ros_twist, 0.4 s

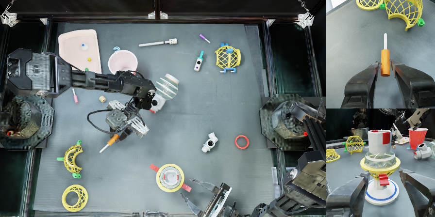R -225 -98 90, 56 82 8, 83 -56 1, 45. L -63 140 55, -60 55 -59, 67 74 2, 13. Camera -207 -15 934, 27 -1 -96, 0 -100 1

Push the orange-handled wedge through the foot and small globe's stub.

right_twist: {linear: {x: -0.001, y: -0.005, z: 0.030}, angular: {x: -0.03, y: 0.04, z: 0.01}}
right_gripper: {position: 0.044}
left_twist: {linear: {x: -0.037, y: 0.004, z: 0.001}, angular: {x: -0.08, y: -0.14, z: 0.19}}
left_gripper: {position: 0.000}
